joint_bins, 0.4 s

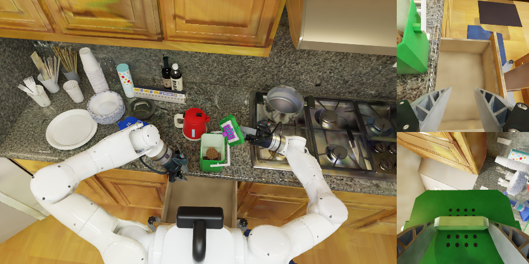R joints -30 -29 19 -70 112 51 74, 475 -142 266, 12 95 29, 40 22 -89, 64. L joints -44 -36 43 -113 -68 28 -55, 320 58 119, -12 -53 -84, -99 9 9, 30. Camera -104 6 1113, 55 1 -83, 3 -100 1

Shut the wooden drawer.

144 127 128 135 94 124 138 74 125 142 141 111 142 131 129 99
